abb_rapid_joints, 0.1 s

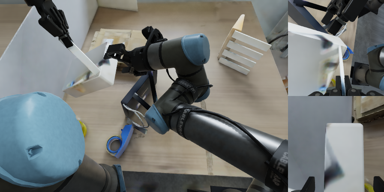R joints -39 -97 -115 -1 111 69, 442 174 329, 25 82 -51, 1 -53 -85, 87. L joints -69 -98 -63 -136 82 98, 432 291 437, -38 -31 -87, -87 -20 45, 7. Camera 78 20 791, 46 7 -89, 7 -100 -4
T_ROB_R: MoveAbsJ [-39.3,-97.2,-114.8,-0.7,110.8,68.8], vmax, fine, tool0;
T_ROB_R: g_MoveTo 87.1;
T_ROB_L: MoveAbsJ [-68.5,-98.2,-62.7,-136.2,82.4,97.6], vmax, fine, tool0;
T_ROB_L: g_MoveTo 7.3;

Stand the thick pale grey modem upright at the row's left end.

T_ROB_R: MoveAbsJ [-39.6,-96.6,-115.2,-1.1,111.1,68.7], vmax, fine, tool0;
T_ROB_R: g_MoveTo 87.6;
T_ROB_L: g_MoveTo 0.0;
